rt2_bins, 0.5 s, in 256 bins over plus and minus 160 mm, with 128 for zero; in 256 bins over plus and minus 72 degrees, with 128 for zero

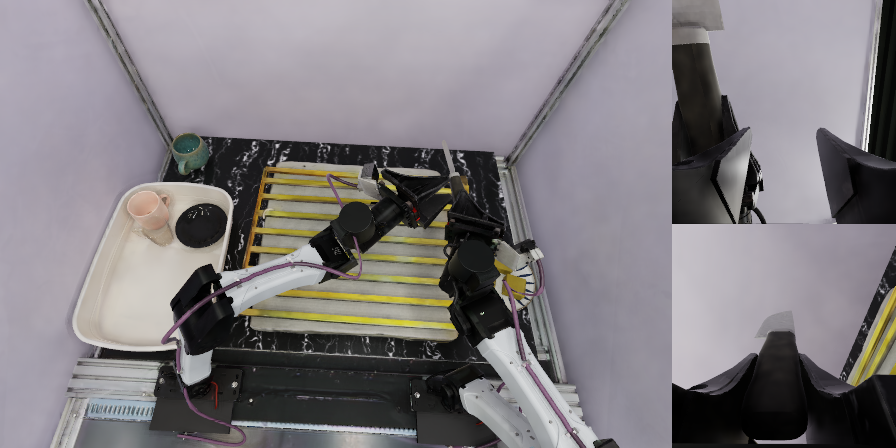R 332 -261 360, 92 -39 -1, -11 -23 -97, 33. L 323 -199 415, 64 -73 25, 3 35 94, 57. Camera -88 -7 985, 49 1 -87, 5 -100 2

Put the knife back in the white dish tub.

0 128 128 128 128 128 128 255 136 122 103 134 132 131 86
